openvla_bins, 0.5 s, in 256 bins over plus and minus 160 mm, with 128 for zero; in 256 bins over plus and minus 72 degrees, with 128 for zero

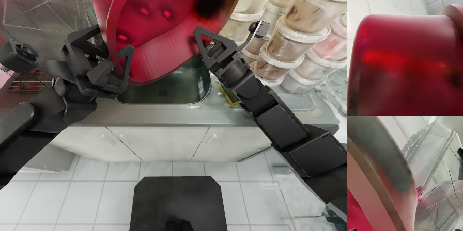R 56 -181 292, -74 -62 -26, 10 -49 87, 58. L -90 -125 214, 74 -58 -34, 54 81 -22, 58. Base. Camera 398, 0 -49 -87

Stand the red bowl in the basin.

128 128 129 128 129 128 144 128 128 128 128 128 128 44 128 128 128
